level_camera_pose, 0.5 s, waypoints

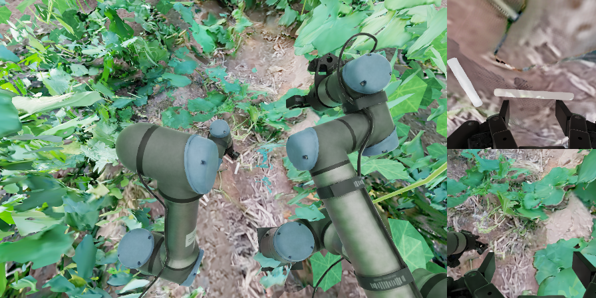R 266 575 478, -4 88 47, 100 1 6, 88. L 37 1029 538, 14 98 13, -80 3 60, 57. Camera 1038, 1 87 49, 100 -1 0
R567644369496588547600501506088 L509757385514598513420503560057

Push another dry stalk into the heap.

L506757380509599506420504560056
